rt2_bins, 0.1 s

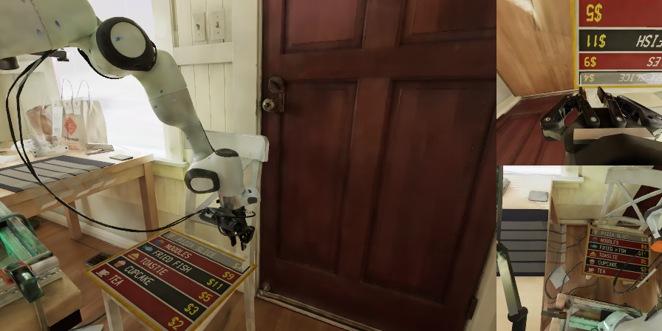R 570 -233 -188, 14 0 -99, -4 100 -1, 40. Camera -20 -708 325, 77 57 -29, 59 -81 -1

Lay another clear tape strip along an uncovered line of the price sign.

0 128 130 128 129 128 128 140
